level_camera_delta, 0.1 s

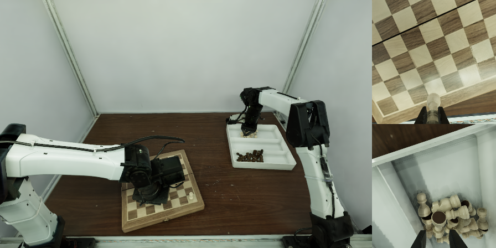R 303 600 671, 2 99 16, 34 -16 93, 27. L -103 560 304, 2 96 26, 99 1 -12, 13. Camera 656, 0 63 78, 100 1 0

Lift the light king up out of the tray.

R500474507516500508499 L503519501501500502487
